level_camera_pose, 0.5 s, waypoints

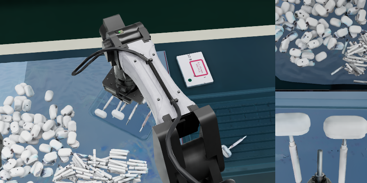R -25 751 421, -2 100 5, 88 5 -48, 5. L -260 493 196, -4 90 44, 100 -1 9, 94. Camera 805, 0 86 51, 100 0 0
R494688355498600505588505452005 L435623299496590544600499509094

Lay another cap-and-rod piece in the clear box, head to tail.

R493695356497600506588506453002 L435623299496590544600500509094
